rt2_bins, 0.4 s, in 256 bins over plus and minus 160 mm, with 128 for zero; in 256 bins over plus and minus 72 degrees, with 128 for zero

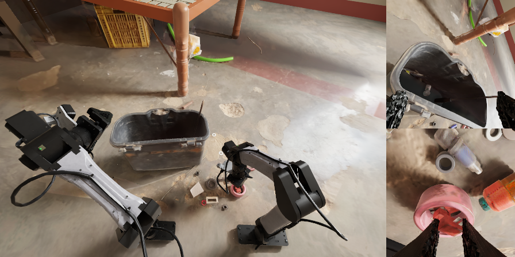R 204 -153 49, -13 -16 -98, 78 -63 0, 26. L 236 361 427, 87 -9 -49, 34 -62 71, 94. Camera -101 56 850, 62 2 -78, 4 -100 1

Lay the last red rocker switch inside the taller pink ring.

0 126 127 123 128 128 128 235 128 128 128 128 128 128 0
